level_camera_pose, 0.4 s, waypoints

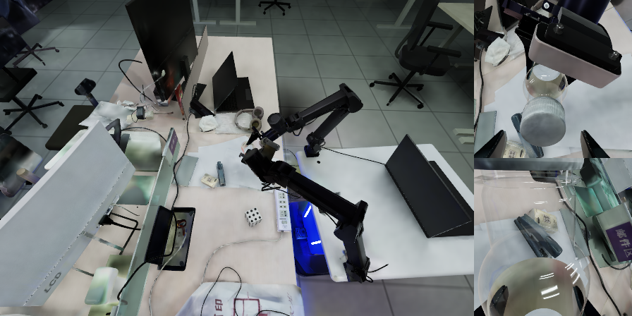R 65 789 580, -80 46 -39, -60 -67 44, 54. L 81 710 480, -10 62 78, 87 44 -23, 61. Camera 945, 0 83 56, 100 0 0
R516697395420546461440433544054 L520678370490562578587544477061

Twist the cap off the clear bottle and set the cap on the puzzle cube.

R516697395420546461440433544013 L519681375488563577587544478060
